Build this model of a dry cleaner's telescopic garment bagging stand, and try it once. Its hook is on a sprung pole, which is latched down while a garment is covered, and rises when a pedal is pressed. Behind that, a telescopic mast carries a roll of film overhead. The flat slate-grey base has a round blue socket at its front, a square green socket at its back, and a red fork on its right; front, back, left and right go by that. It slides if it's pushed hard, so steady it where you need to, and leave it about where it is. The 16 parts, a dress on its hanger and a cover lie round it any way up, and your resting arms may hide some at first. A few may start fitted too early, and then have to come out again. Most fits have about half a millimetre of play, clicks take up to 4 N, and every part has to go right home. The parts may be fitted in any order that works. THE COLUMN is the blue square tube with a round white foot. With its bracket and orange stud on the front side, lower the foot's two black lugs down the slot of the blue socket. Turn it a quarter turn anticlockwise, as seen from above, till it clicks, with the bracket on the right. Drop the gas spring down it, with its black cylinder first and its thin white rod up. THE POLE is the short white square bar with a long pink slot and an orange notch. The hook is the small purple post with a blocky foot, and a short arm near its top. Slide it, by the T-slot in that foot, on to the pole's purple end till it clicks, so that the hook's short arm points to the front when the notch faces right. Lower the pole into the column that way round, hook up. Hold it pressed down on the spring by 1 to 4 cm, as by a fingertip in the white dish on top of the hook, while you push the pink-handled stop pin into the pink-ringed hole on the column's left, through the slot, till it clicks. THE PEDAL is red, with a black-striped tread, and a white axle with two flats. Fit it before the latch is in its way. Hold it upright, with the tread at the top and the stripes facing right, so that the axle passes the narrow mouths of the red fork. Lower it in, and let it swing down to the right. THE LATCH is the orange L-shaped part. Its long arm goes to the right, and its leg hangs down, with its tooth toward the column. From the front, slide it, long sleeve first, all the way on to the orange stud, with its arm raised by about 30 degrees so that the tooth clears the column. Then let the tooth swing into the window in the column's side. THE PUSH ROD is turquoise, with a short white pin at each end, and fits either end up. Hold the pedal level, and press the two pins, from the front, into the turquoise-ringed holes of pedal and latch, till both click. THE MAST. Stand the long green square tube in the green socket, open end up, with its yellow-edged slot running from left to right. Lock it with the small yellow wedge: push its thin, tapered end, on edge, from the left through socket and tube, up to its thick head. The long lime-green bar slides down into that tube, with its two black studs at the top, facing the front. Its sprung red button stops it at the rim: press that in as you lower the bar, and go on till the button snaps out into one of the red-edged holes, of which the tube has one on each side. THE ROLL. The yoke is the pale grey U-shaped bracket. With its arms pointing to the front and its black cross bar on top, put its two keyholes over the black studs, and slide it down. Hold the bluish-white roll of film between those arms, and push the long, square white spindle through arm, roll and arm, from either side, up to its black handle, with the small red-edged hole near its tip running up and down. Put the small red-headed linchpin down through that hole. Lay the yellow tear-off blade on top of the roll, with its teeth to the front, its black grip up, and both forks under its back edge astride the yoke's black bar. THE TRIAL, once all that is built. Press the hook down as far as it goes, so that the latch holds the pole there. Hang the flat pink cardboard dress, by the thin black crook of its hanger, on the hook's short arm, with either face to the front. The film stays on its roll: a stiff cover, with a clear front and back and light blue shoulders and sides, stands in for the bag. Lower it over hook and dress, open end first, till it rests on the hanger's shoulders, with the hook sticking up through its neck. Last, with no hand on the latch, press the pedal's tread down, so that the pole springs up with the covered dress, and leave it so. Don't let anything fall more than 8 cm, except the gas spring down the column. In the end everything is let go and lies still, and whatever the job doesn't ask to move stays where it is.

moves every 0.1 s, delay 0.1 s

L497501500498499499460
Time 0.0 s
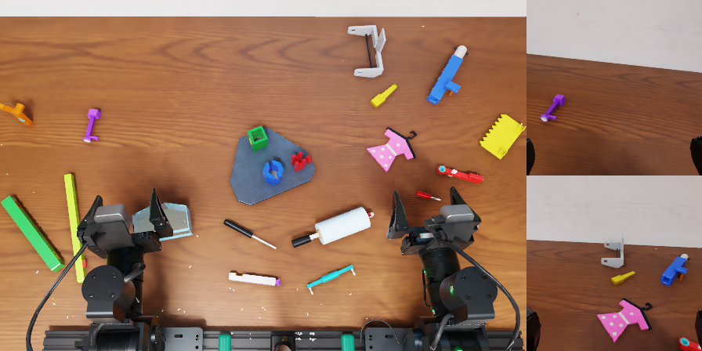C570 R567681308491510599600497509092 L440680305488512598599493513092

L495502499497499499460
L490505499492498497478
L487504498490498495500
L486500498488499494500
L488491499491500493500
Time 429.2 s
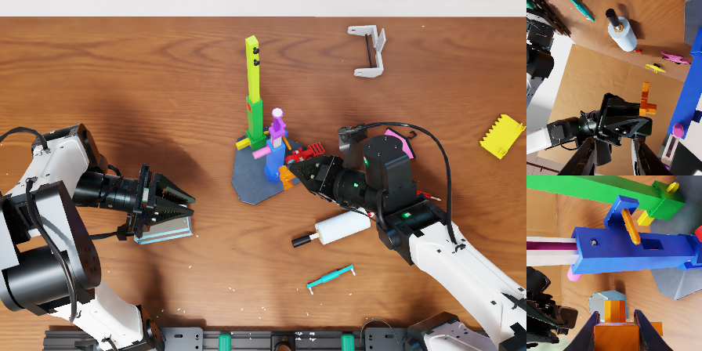C570 R513687320424549542553585499018 L467688302593536493494533594021

R511506502511481505490
R506501503511483506490
R503499503510486505490
R502495504509488505490
R499490506509491505490
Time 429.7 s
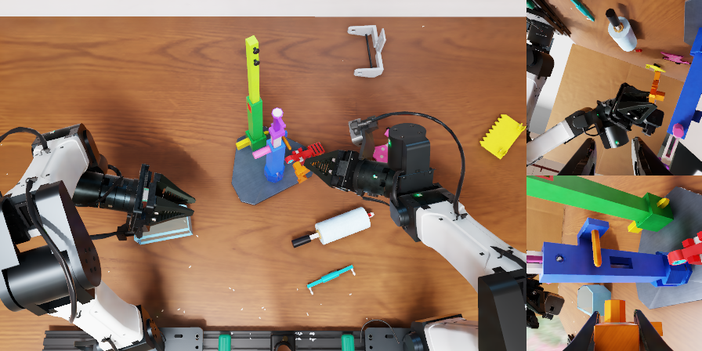C570 R519693324416543534549586513018 L467688302593536493494533594021

R497488508508493504490
R496488509506494504490
R496489509506495504490
R495489508505495503490
R494489506504496503490
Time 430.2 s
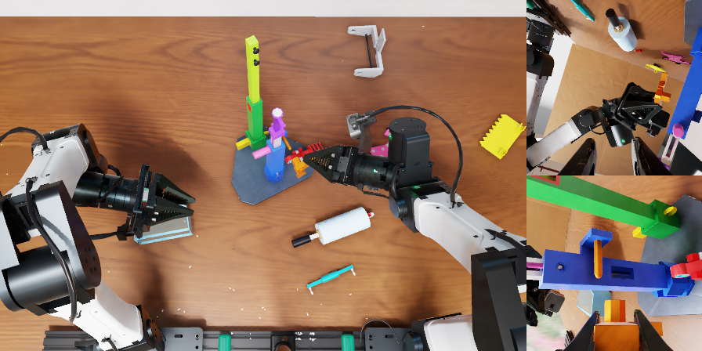C570 R518693327414540532547586519018 L467688302593536493494533594021

R495489505504496503490
R496490502503496503490
R496490501503496503490
R496489501504496503490
R496489501503496503490
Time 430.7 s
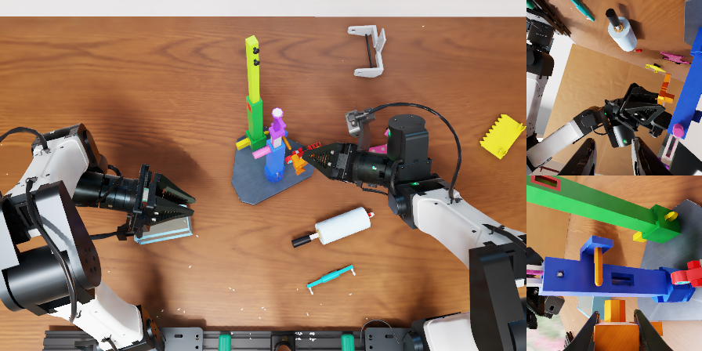C570 R518693328414539532547586520018 L467688302593536493494533594021

R496490501503496503490
R497491500503497502490
R498495499502498501490
R499497500
R500498500
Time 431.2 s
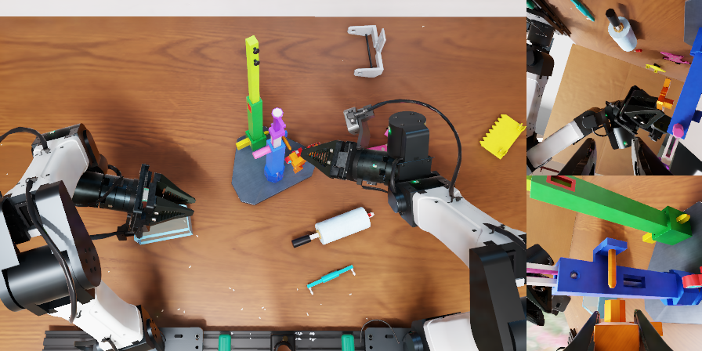C570 R517691328412537530544587523018 L467688302593536493494533594021

hold
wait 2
R500500501
R499500501
R500500502
R501500504
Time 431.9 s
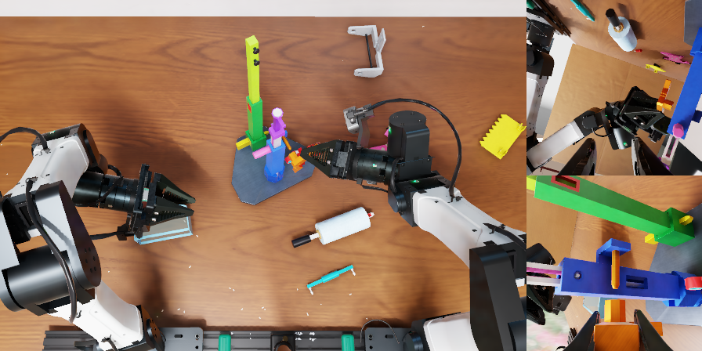C570 R516691328412536530544587524018 L467688302593536493494533594021

R501500505
R501501505
R500504503
R499505501
R499505500
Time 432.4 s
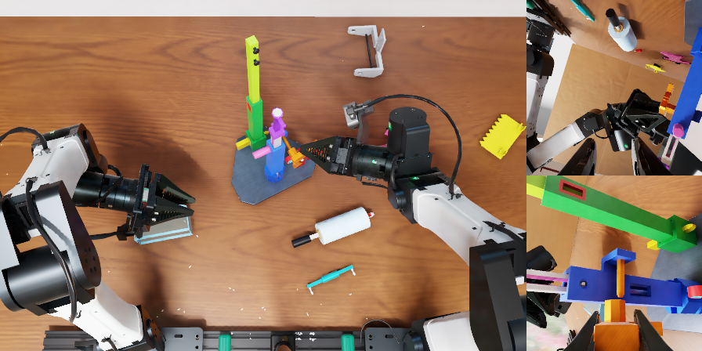C570 R516689330412535531543586525018 L467688302593536493494533594021

R499504500
R499504500
R499504500
R499504500
R499504500
R500504501
R500503501
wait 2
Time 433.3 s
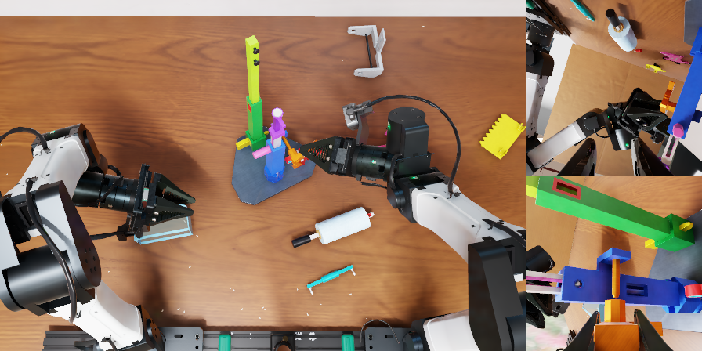C570 R516690330412536531544587525018 L467688302593536493494533594021

hold
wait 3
R499500500
R498500500
R498500502
R498500503
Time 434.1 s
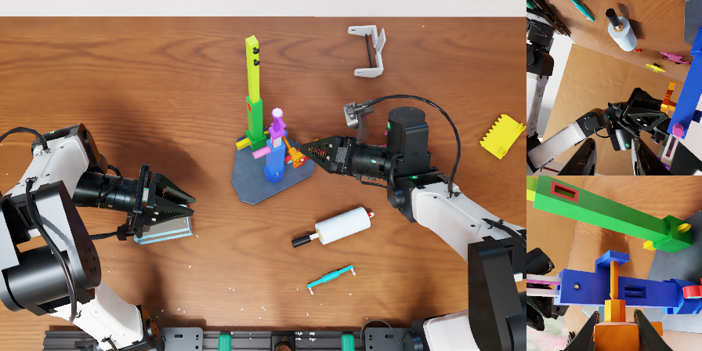C570 R516690330412536531544587524018 L467688302593536493494533594021

R498500503
R498500502
R498500501
hold
hold
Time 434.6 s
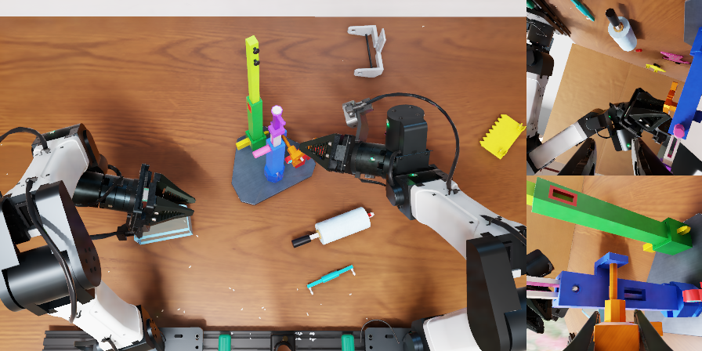C570 R516690331412536531544587523018 L467688302593536493494533594021

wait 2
R499501502
R498501503
R498501504
R498501505
R497500506
R496500508
